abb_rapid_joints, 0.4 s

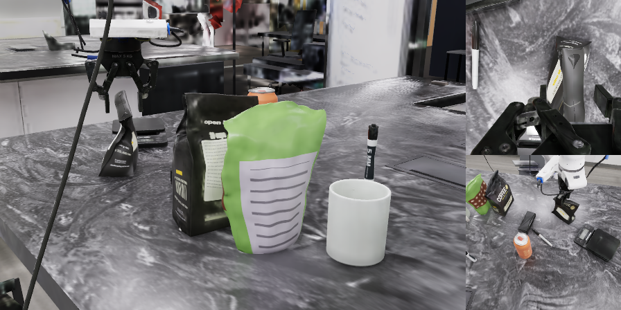R joints 10 -23 -6 -137 -1 113 -54, 422 30 128, -2 1 -100, -85 52 3, 60. Camera -184 -829 354, 70 65 -30, 68 -73 0
MoveAbsJ [10.2,-22.7,-5.9,-136.6,-1.4,113.4,-54.0], vmax, fine, tool0;
g_MoveTo 60.0;

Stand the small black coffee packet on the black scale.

MoveAbsJ [10.2,-23.5,-5.6,-139.2,-2.3,116.4,-54.2], vmax, fine, tool0;
